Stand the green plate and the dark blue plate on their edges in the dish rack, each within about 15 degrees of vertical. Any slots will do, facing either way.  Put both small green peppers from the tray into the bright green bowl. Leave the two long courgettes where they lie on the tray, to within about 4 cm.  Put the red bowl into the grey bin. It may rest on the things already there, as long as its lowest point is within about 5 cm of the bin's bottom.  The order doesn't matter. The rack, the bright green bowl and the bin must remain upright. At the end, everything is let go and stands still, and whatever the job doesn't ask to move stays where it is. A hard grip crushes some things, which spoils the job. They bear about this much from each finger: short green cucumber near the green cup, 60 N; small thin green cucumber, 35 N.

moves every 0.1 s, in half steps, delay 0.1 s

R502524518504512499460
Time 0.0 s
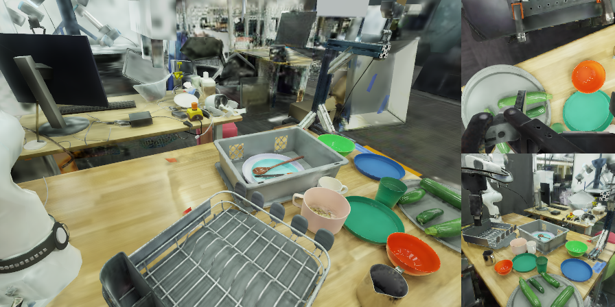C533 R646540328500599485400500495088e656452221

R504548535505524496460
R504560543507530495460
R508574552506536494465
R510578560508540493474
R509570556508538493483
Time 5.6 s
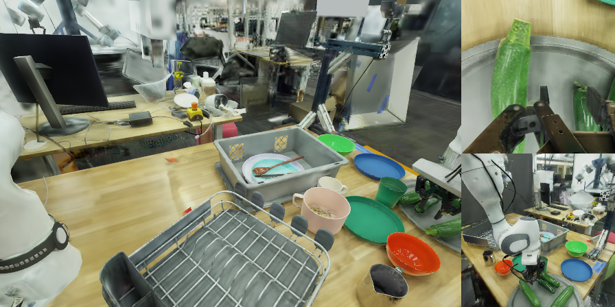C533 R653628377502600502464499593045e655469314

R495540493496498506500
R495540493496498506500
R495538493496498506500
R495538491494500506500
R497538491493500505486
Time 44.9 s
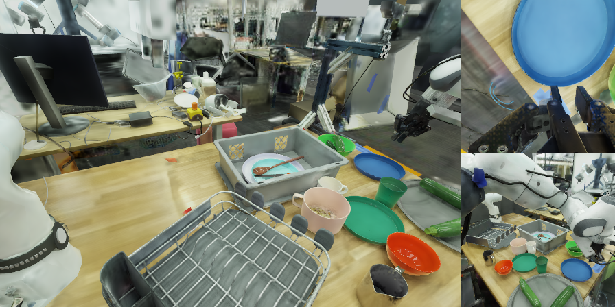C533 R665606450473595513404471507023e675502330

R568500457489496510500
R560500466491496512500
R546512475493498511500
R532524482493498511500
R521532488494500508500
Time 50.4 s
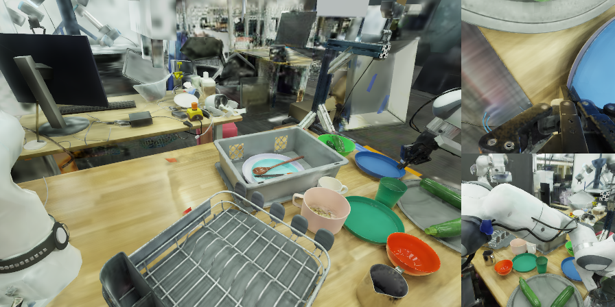C533 R673632441462593503408462507002e679520331

R488392449
R487378439
R488370434
R487402445
R488436460
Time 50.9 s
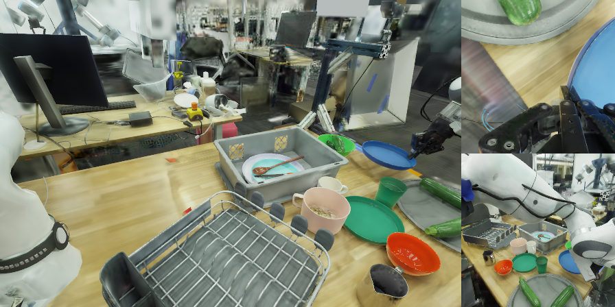C533 R673615435462592503408462507002e683503327

R487468475
R487488488
R488492496
R490490501
R493486505
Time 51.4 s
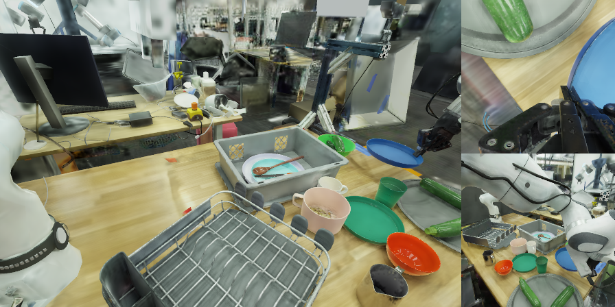C533 R672611431462593502408462507002e683495324

R495486504
R499490503
R500494500
hold
hold
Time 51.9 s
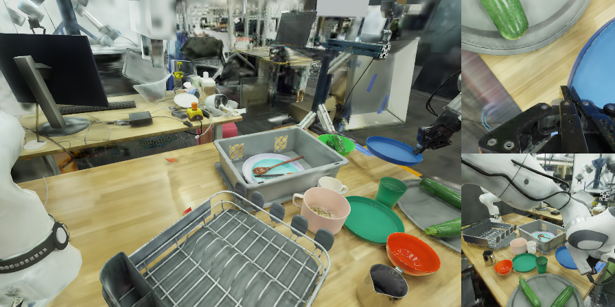C533 R672609431462592503408462506002e683494323

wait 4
R478464491506488492497
R455426480513476483497
R426402464520466474497
R412392448524460466497
R402398433525456462497
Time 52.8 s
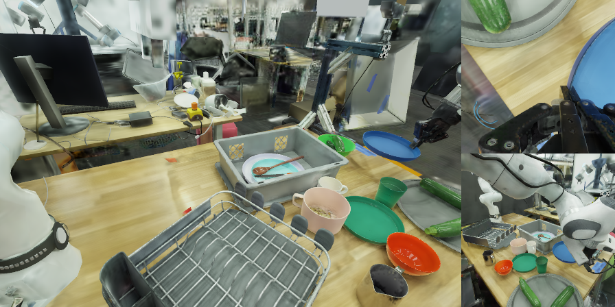C533 R664600431465593506406465496002e679486320

R400410425524456460497
R413426427523460464497
R427440437523464469497
R440446445524468471497
R468464463517476477497
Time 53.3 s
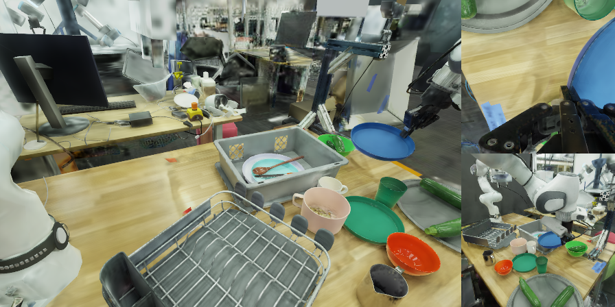C533 R641584420481597513406485470002e666465308

R463464468518476479497
R455460473521476480497
R440454474522472479497
R451460481519478483497
R448456478519476483497
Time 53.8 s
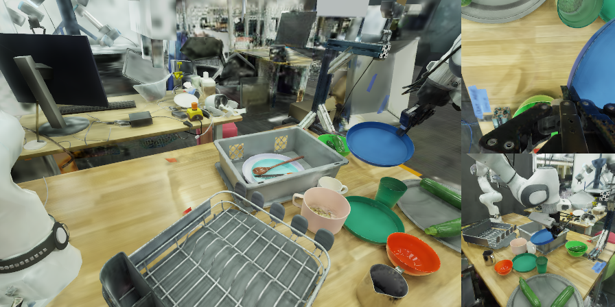C533 R632580414487597519409496459002e659458301

R443454477521476482497
R434452474523474481497
R447460482520480485497
R442458480520480485497
R438456481522480484497
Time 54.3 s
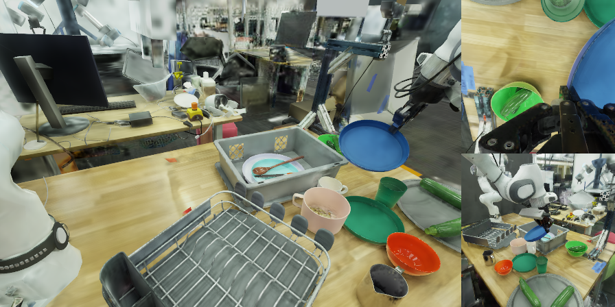C533 R620574407492596527416509446002e652453293

R427452479526476483497
R442458484521482486497
R438458481521482488497
R436456482523480488497
R428454481527476486497
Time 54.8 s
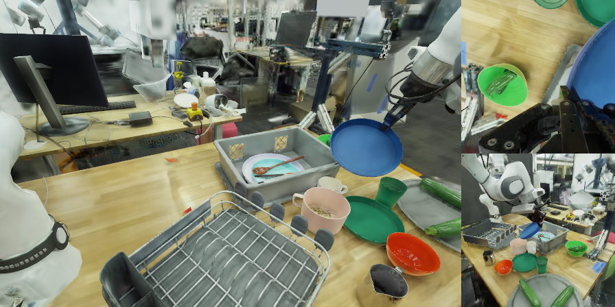C533 R609570402495593535424519438002e647450287

R442460486521482488497
R437458484522480490497
R431456484524478490497
R419454482526476489497
R436460486521482493497
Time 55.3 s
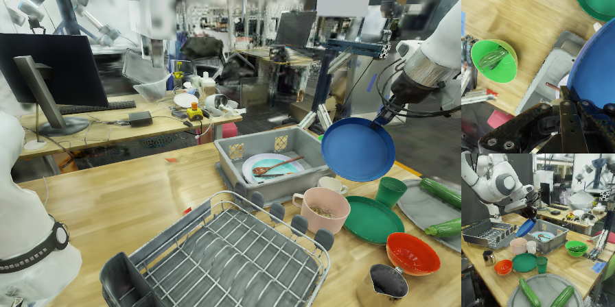C533 R596565396497589546436533431002e643448281

R431460486521480493497
R429458485523478492497
R417456480526474491497
R432462488521480495497
R427462485521480495497
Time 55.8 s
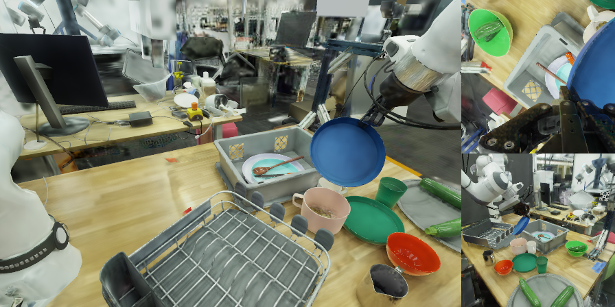C533 R583562390495584554447544428002e640447277

R423460485521478495497
R411458481525474493497
R424460489520480497497
R420458490522480496497
R414458492524478496497
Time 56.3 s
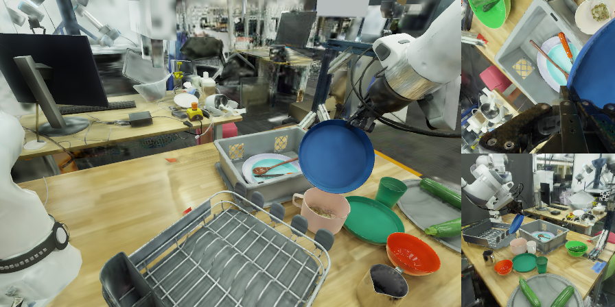C533 R573560384492579561457552426002e639447275

R404456487527474493497
R422460496521480495497
R418460497523482494497
R414460496525480493497
R402458492528476495497
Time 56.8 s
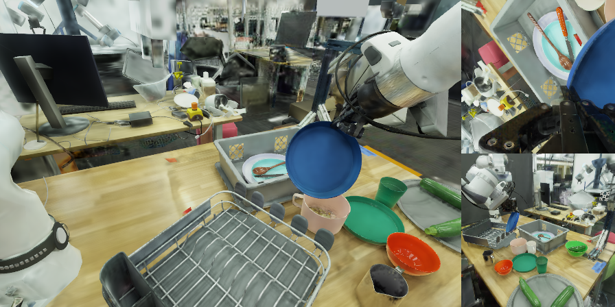C533 R561557378486574566469560426002e637447274

R416462497524482496497
R412466497522480496497
R406468497524478496497
R393470491527474497497
R408474498521480499497
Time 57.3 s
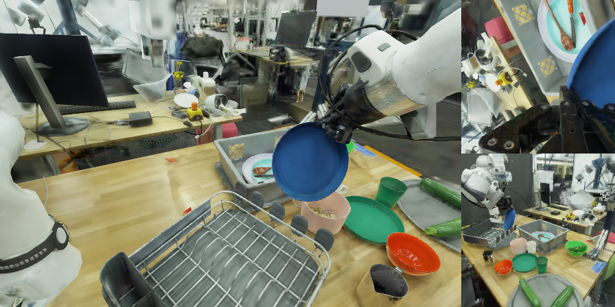C533 R548554372480567572482570430002e635447273

R404476498521480499497
R399476495523478498497
R387476491525474498497
R403478496520478502497
R401480495520478502497
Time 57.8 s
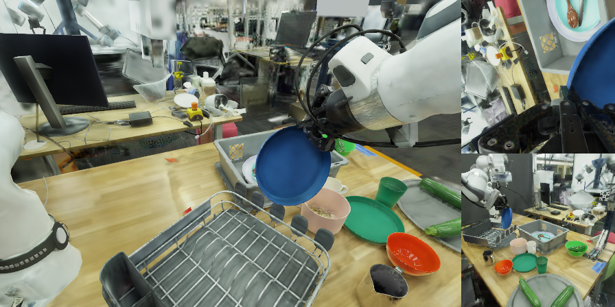C533 R534553366471559575496578437002e632448275

R396482494522476501497
R383482488523472500497
R400482493518478502497
R397486491518478502497
R393488491520476502497
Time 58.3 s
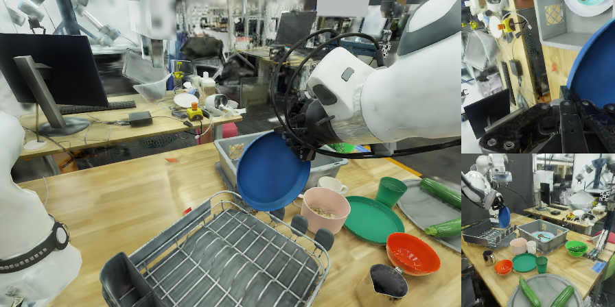C533 R523553361463554576506583444002e629449279

R383488486522472501497
R399488491518478502497
R397492490518478502497
R392496489520476502497
R382500484523470500497
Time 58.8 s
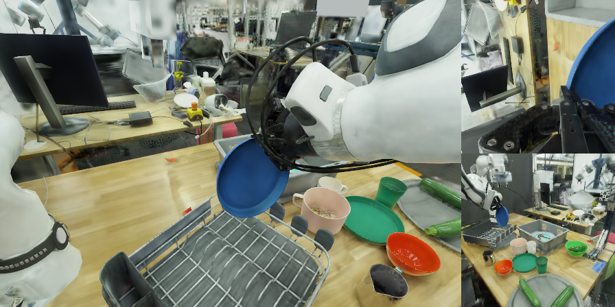C533 R509554355453548574515587453002e625453284

R399498491519476500497
R397506490519476500497
R392510489521474499497
R389512486523472498497
R402510492519478500497
